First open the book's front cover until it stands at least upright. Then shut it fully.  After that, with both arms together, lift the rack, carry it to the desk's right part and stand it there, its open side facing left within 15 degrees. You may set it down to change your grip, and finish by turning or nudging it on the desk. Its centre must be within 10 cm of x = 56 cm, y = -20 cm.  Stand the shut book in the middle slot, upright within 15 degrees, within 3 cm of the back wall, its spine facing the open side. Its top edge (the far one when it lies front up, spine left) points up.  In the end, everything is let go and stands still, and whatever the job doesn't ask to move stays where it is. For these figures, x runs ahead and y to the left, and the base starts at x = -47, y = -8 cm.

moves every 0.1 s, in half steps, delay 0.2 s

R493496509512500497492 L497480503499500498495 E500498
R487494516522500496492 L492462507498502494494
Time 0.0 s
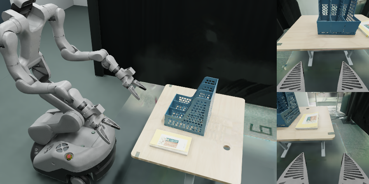C534 R467771529571563470461501408119e335713594 L512774639570565471462501408119e376713701 E500533

R478492526533500496484 L486444514497502493488
R473490534543500494488 L481434518497502493491
R471488535545500493483 L480428514494504491488
R474488536545500493488 L480430514494504491492
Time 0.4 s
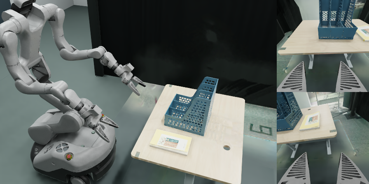C534 R464770533574565482461519410101e335713593 L511764641573561470461501408106e373714703 E500533

R475486536545500493483 L480430514497504493488
R477482535545500493488 L479428513495504493491
R476486537545500493483 L480426514494504491487
R476486537545500493489 L480428514496504491492
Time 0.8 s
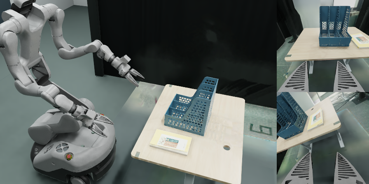C534 R457767539577563506463553424072e337712589 L508746644576555466459501409086e368714708 E500533

R475486536545500493483 L480428514496504491488
R475484536545500493488 L482428514494504491492
R464496523542500496483 L481428512494504491488
R461502520540500499489 L479428513496504491492
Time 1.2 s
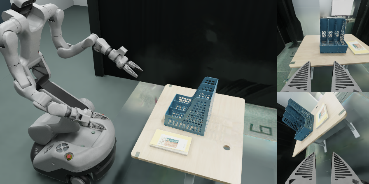C534 R454763547581554524467575443050e337712583 L505732647579548463457501410070e366714712 E500533

R469502514532500500491 L484446509498504494493
R477506507522502500500 L489466504499502496500
R487504505509500501500 L494482500
R493502503e489500494 L495496498
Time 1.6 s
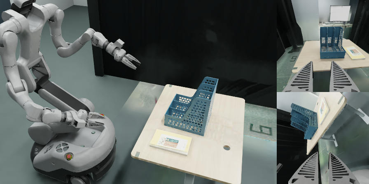C534 R449762551582544536469588464032e331712574 L502719649581543460455501410057e364713715 E500533

R496502501 L496502500
R497504497 L496502500
L497502499
L497502497
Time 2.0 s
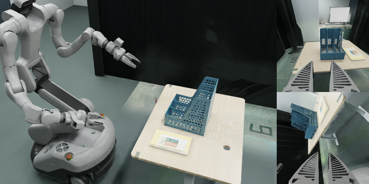C534 R448762552582543538469589466031e330712573 L502718649581542460455501411056e364713715 E500533

hold
hold
B505499501
B510498501
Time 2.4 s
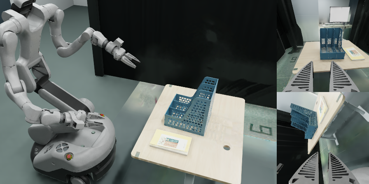C534 R447762552582543538469589466031e330712573 L502718649581542460455501411056e364713715 E500533

B514496501
B518495501
B520494501
B520494501
B521494501
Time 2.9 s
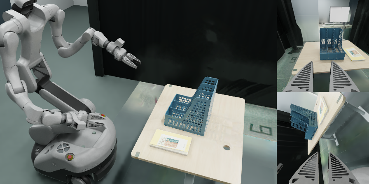C534 R450762550582543538469589466031e333712571 L504718648581542460455501411056e367713713 E500533

B521494501
B521494501
B521494501
B520494501
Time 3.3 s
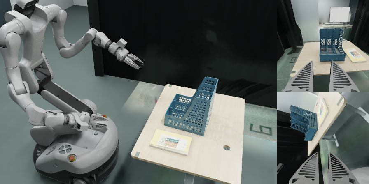C534 R454762548582543538469589466031e336712569 L508718645581542460455501411056e370713711 E500533

B520494501
B520494501
B520494501
B521494501
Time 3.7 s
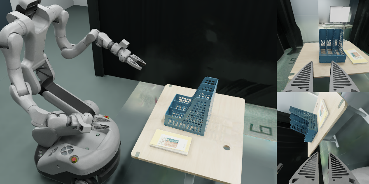C534 R458762545582543538469589466031e340712566 L512718643581542460455501410056e374713708 E500533

B521494501
B521494501
B521494501
B520494501
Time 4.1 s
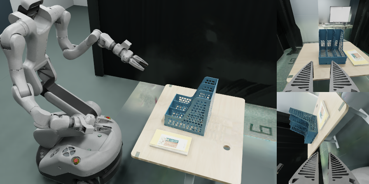C534 R462762542582543538469589466031e344712563 L516718640581542460456501410056e378713705 E500533

B520494501
B520494501
B520494501
B521494501
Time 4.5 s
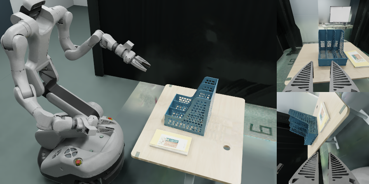C534 R466762540582543538469589466031e348712560 L520718637581542460456501410056e382713702 E500533

B521494501
B521494501
B521494501
B520494501
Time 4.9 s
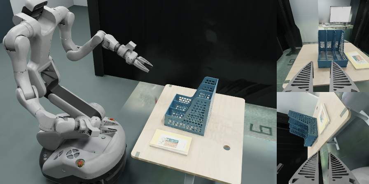C534 R471762537582543538469589466031e353712557 L524718635581542460456501410056e386713699 E500533

B520494501
B520494501
B520493501
B521493501
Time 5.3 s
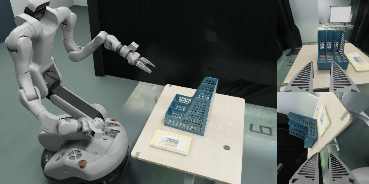C534 R474762534582543538469589466031e356712555 L528718632582542460456501410056e389713697 E500533

B521493501
B521494501
B521494501
B520494501
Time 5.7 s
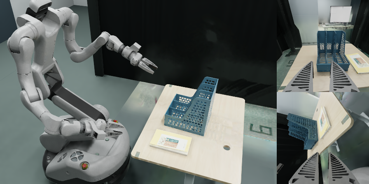C534 R478762532582543538469589466031e360712552 L532718630582542461456501410056e393713694 E500533

B520494501
B520494501
B520494501
B521494501
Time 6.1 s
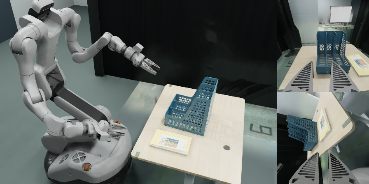C534 R483762529582543539469589466031e365712549 L536718627582542461456501410056e397713691 E500533

B521494501
B521494501
B521494501
B520494502
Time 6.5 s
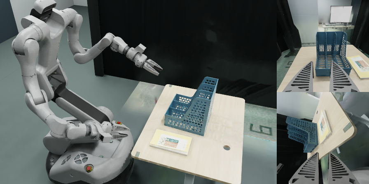C534 R487762526582543539469589466031e369712546 L540718624582542461456501410056e401713688 E500533

B520494501
B520494501
B520494501
B521494501
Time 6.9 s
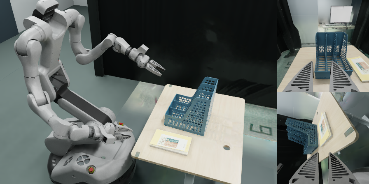C534 R491762523581543539469589466031e373712543 L544718622582542461456501410056e405713685 E500533

B521494501
B521494501
B521494501
B520494501
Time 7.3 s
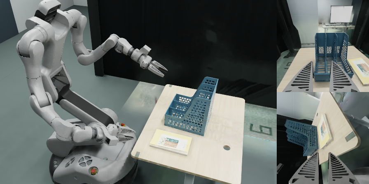C534 R495762521581543539469589466031e377712541 L548718619582542461457501410056e409713683 E500533

B520493501
B520493501
B520494501
B521494501
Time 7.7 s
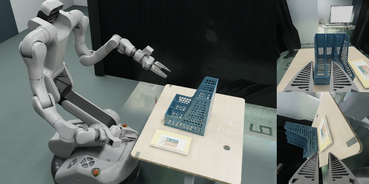C534 R499762519581543539469589466031e381712538 L552718617582542461457501410056e413713680 E500533

B521494501
B521494501
B521494501
B520494501
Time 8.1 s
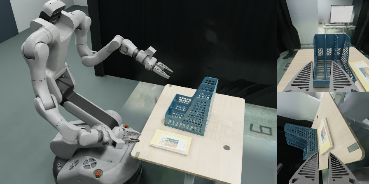C534 R503762516581543539469589466031e385712535 L556718614582542461457501410056e417713677 E500533

B520494501
B520494501
B520494501
B521494502
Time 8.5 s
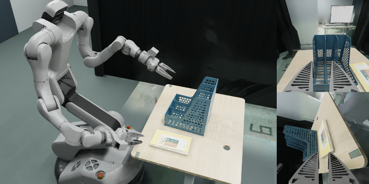C534 R507762513581543539470589465031e389712532 L560718612582542461457501410056e420713675 E500533

B521494501
B521494501
B521493501
B520493501
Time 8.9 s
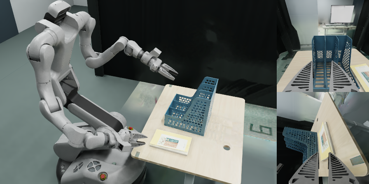C534 R512762510581543539470589465031e394712529 L564718609582542462457501410056e425713672 E500533

B520493501
B520494501
B520494501
B521494501
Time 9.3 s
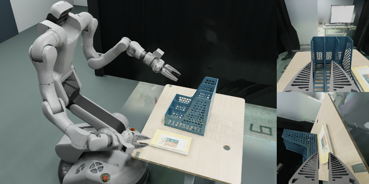C534 R516762508581543539470589465031e397712527 L568718607582542462457501410056e428713669 E500533

B521494501
B521494501
B521494501
B520494501
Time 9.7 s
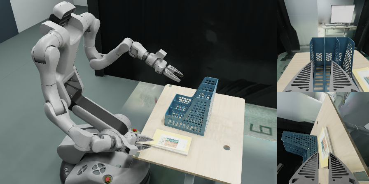C534 R520762505581543540470589465031e402712524 L572718604582542462457501410056e433713666 E500533

B520494501
B520494501
B520494501
B521494501
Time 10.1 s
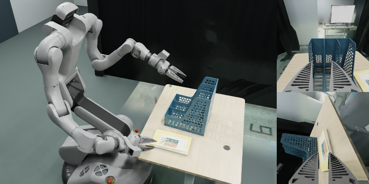C534 R524762503581543540470589465031e406712521 L576718602582542462457501410056e436713664 E500533

B521494501
B521494501
B521494501
B520494501
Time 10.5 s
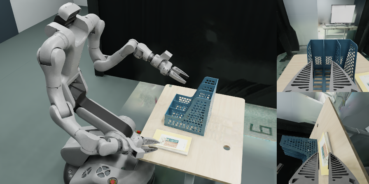C534 R528762500581543540470589465031e410712518 L580718599582542462458501409056e440713661 E500533

B520494502
B520494502
B520494501
B516495501
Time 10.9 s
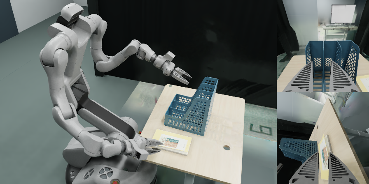C534 R532762498581543540470589465031e414712516 L584718597582542462458501409056e444713658 E500533

B511496501
B506497500
hold
hold
